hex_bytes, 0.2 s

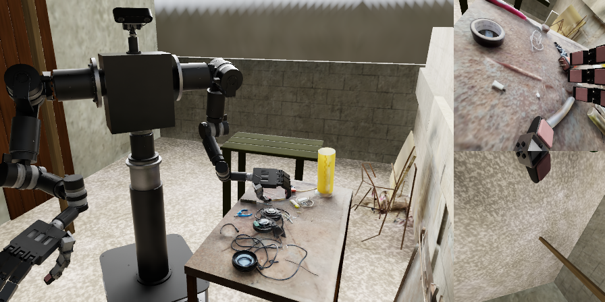R -607 761 865, 46 62 -64, -83 4 -56, 117, tips -37 84 167, 68 210 227, 66 239 203, 65 257 170. L 264 894 1708, 43 71 -55, -81 5 -58, 81, tips -26 -96 160, 1 -181 187, -13 -202 162, -13 -220 132. Base. Camera 906, 0 34 94, 100 0 0

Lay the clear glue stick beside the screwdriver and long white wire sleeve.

8008008008008008000008008008008008008008008008008008008007FC80580580080080063F7F77FD7F180280D7F57BE8497CF7C18497D4800800800
